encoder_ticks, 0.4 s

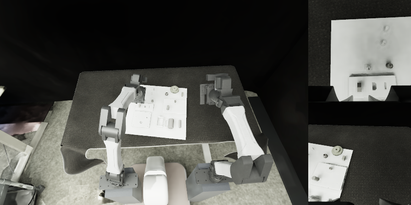R joints 1 73 70 -40 0 0, 340 -243 227, 74 2 -67, 2 -100 0, 73. L joints -15 117 91 -37 -3 -3, 445 137 69, 45 -8 -89, -20 -98 -2, 29. Camera -164 48 996, 55 -1 -84, -5 -100 -3
2060,2875,2850,1594,2045,2049,73,1875,3380,3087,1625,2019,2019,29

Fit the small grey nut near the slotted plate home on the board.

2060,2875,2850,1594,2045,2049,73,1805,3536,3428,1393,2039,2037,34
